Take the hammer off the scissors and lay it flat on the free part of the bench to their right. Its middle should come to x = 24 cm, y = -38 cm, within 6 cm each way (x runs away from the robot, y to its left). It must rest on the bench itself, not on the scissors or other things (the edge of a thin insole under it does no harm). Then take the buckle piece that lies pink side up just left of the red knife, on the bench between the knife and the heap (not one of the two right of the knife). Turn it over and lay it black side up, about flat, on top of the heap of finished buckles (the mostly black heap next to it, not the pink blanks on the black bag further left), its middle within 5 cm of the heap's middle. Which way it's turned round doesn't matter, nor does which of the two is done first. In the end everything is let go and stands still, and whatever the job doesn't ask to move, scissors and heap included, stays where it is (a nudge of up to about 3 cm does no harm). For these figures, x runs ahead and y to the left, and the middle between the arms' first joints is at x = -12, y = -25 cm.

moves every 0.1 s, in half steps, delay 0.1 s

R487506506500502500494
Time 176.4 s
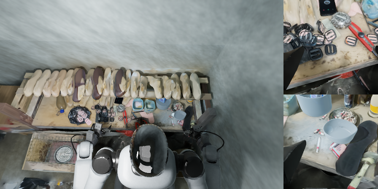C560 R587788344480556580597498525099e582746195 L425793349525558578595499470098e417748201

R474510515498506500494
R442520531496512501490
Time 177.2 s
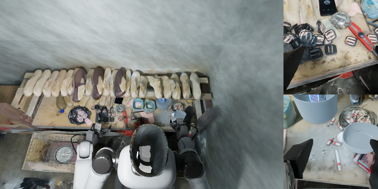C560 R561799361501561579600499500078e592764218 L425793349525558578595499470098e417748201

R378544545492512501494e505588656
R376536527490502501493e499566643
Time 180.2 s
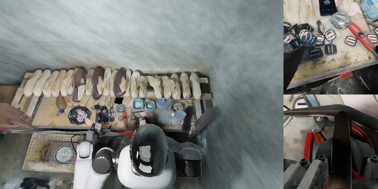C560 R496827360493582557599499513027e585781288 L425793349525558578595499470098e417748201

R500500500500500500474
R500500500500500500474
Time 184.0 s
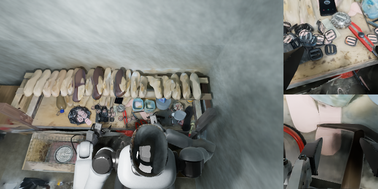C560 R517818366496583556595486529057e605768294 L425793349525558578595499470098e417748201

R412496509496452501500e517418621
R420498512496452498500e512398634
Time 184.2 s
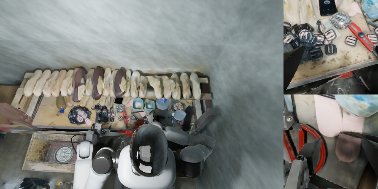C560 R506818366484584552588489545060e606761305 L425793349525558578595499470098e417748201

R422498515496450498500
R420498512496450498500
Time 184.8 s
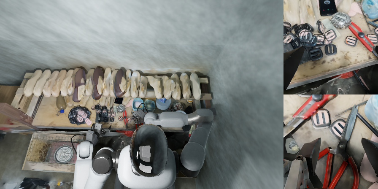C560 R478816367459586531551493586060e597732337 L425793349525558578595499470098e417748201

R423502519496456500500
R423504519496456498500e416424558
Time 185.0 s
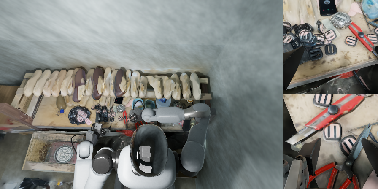C560 R469816368453586521535496594060e590725343 L425793349525558578595499470098e417748201

R427514519496458498500e405428551
R432524526498460498500
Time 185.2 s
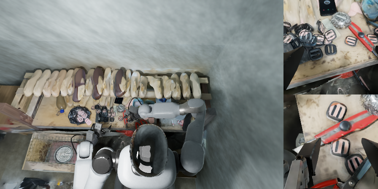C560 R460816368450586511519498598060e581719348 L425793349525558578595499470098e417748201

R443540523498468498500
R445544521498472500500
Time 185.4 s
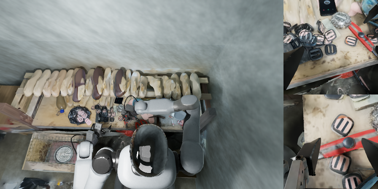C560 R453820369449586504505499600060e572716351 L425793349525558578595499470098e417748201

R462534517498482500500
R478524517500490498500
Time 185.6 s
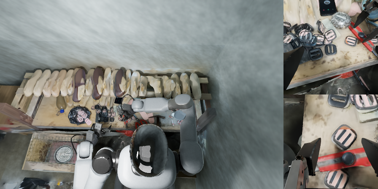C560 R448823370449586499497499600060e565716352 L425793349525558578595499470098e417748201

R493514509
R500508504
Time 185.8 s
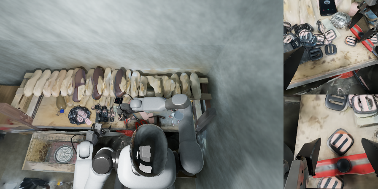C560 R446824371449586498495499600060e562716352 L425793349525558578595499470098e417748201

R502506500
R502504498
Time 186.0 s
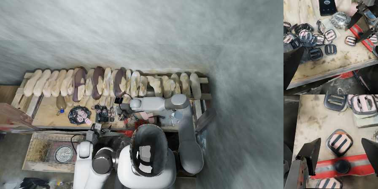C560 R447824371450586498495499600060e562716352 L425793349525558578595499470098e417748201

hold
hold
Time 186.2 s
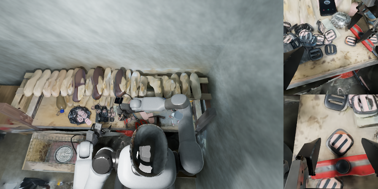C560 R447825371450586498495499600060e562717352 L425793349525558578595499470098e417748201

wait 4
R502520502500496500500
R504542502500490500500
R506542501500494500500
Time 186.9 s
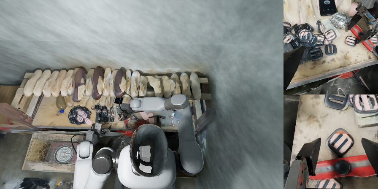C560 R447828371449586496491499600060e561718352 L425793349525558578595499470098e417748201

R504532502e499532494
R500520502e501530494
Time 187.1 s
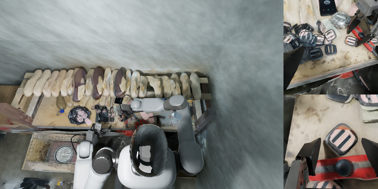C560 R448832371450586496490499599060e560721351 L425793349525558578595499470098e417748201

R498514500
R500508502498500498466
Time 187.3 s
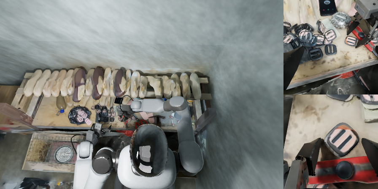C560 R447833371449586496490499600060e560722351 L425793349525558578595499470098e417748201

R504508500500500498465
R505508505502502498475
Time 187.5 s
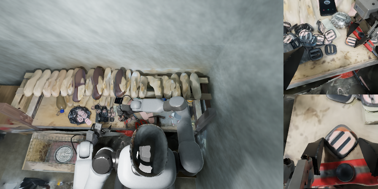C560 R446832371449586495490500599050e560723351 L425793349525558578595499470098e417748201

R508508503500502498477
R508508503500502498477
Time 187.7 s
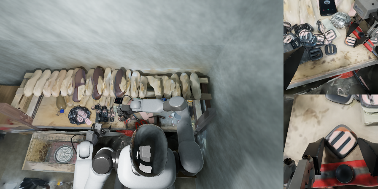C560 R446832371449586495490500600050e560723351 L425793349525558578595499470098e417748201

R508510503500502498477
R508510503
R508508503
R508508501
R508508501
R508508503
R508510503
R508510501
R510508501
R508500503
R508492501
R506476501496506501490
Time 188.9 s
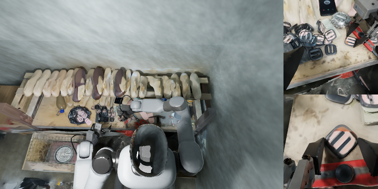C560 R447832371449586495491500600050e561723351 L425793349525558578595499470098e417748201

R500458500493510509490 Le480480500
R492448501490520519490e560520487 Le474476499
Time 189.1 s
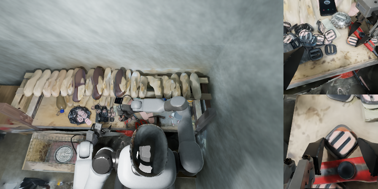C560 R447830370448585495493502600050e563723351 L425793349525558578596499470098e416747201

R490450497485530526490e571538478 L502504496
R488454486478532530490 L500500500
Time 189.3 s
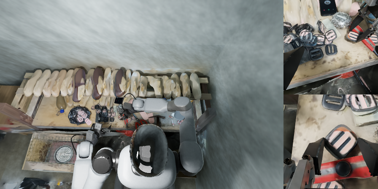C560 R447825371441581497502505600050e569724349 L425793349525558578595499470098e414746201

R488454484476530531490
R487452490474530531490 Le474474501
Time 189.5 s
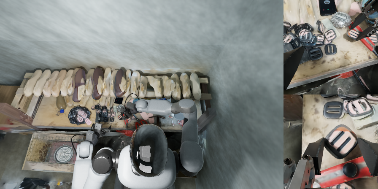C560 R446820370431572498515517597050e577730346 L425793349525558577595499470098e414745201

R489454491474528531490 Le470470500
R487452492472526533490 L502504496
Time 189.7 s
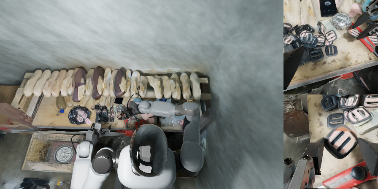C560 R445815369423564499522528593050e583735342 L425793349525558578595499470098e412743201

R489454491470526533490
R493456493470524531490 L500498502500500498500
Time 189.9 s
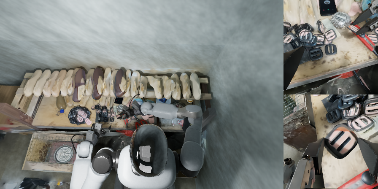C560 R444811369416554500527541587050e587739339 L425793349525558577595499470098e411743201

R491454491470522533490 L502496502502500496500e478478501
R491452493468520532490e524554455 L505490505508504485491e480480502
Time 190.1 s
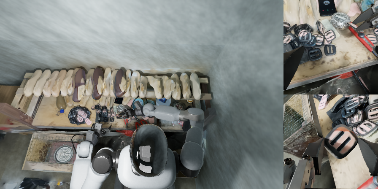C560 R443806368410544502528554579050e590744335 L426792350526557578595498470098e410741201

R493456493466518532490e518554452 L505490505509506477491
R493454495466516534490 L499488508510504471488
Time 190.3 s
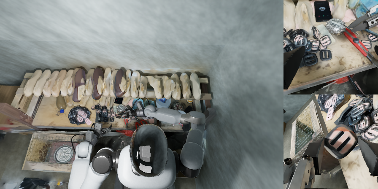C560 R442802367406534503526567570050e592749330 L428790350533551579594491467091e409741201

R492456497466514534490 L504480513512506465493
R494458499466512532490 L502480514514506465490
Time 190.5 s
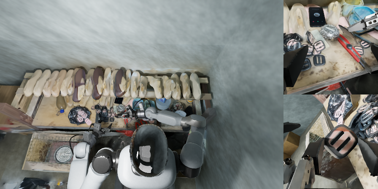C560 R441797366403522504520578559050e593753326 L430787351542543580591480463085e410743202

R496458500466512532490 L500482514514504465493
R496458500464510532490 L502482514515506463490
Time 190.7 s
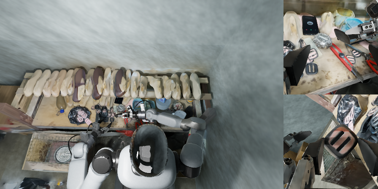C560 R441792365401511506512587548050e593757323 L431784352549532581587472459080e410746203

R494460497464506534490 L502482514515506463494
R494458497466502534490e478546463 L502482514512506465491
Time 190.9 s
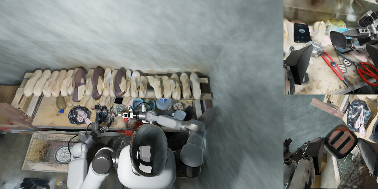C560 R441789365400503507505592539050e592760320 L432782353554523581582465456076e410748205

R492460497464500534490e474546463 L504482515512506465494
R494458501464500534490 L504482517514506465490
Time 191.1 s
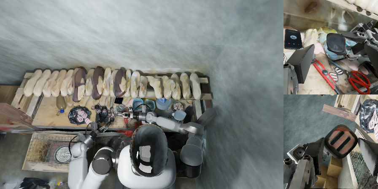C560 R440784364401488508490597523050e589765316 L433779355559509580574455450070e410753208

R494458499466498534490 L504482515515506463493
R494460499466496532490 L502484514512504467495
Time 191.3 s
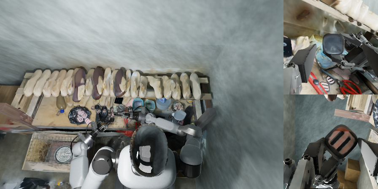C560 R439779364403477509478597510050e586769314 L435776356562496578566449445064e410757212

R494464499468494530490 L501488512509504473500
R496472500479496524490 L499492510506502483500
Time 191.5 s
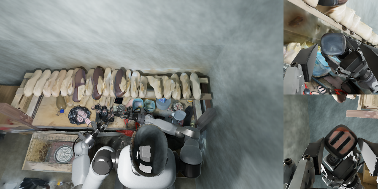C560 R439776363406467510467594498050e583771312 L436774357563487576559445441063e411760214

R496484501486498514490 L495500507503500490500
R500492504493500507490 L496500503
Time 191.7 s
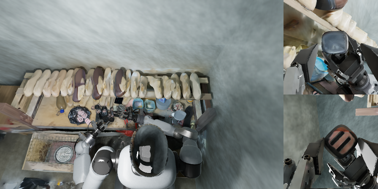C560 R438774363408463511462592493050e581772311 L436774357563483576557444440063e411762216

R500494502 L494502503
R500496502e501494508 L494502503
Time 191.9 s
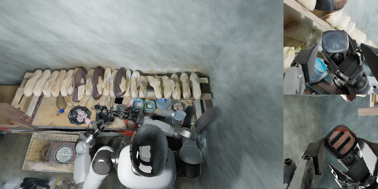C560 R438774363408462511461592492050e581772311 L436774357563483576557443440063e411762216

R500496502e501494508 L494500503
L496500501
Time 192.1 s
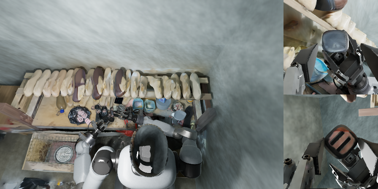C560 R438774363408462511461592492050e581772312 L436774357563483576557443440063e411762216

R500496502
R500496502
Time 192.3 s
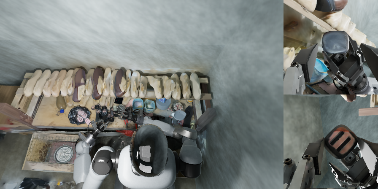C560 R438774363408461511460592492050e581772312 L435773358562483576557443440063e411762216

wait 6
L507500511
L515500522
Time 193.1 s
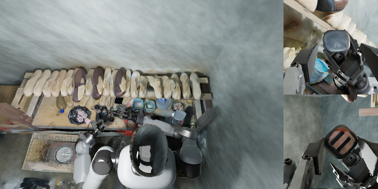C560 R438773363408461511460591492050e581772312 L436774358562483576557443441063e411763217

L521498527
L523496529
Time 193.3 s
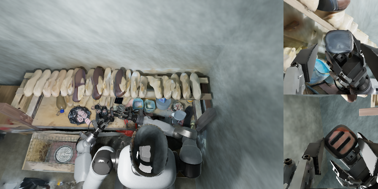C560 R438773363408461511460591492050e581772312 L437774361562483577557443441063e411764218

L519494523500500500494
L514494514502502500494
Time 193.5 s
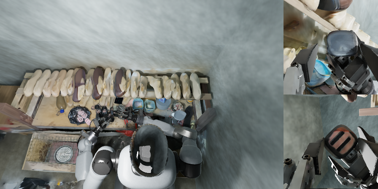C560 R438773363408461511460591492050e581772312 L438775363562483577557442442062e411765219

L511492505502502500461
L506492503502502500464
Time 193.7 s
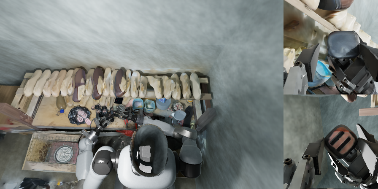C560 R438774363408462512461592492050e581772312 L440774364562483576556442441047e411766220

L502496500502500500475
L502496502500500502480
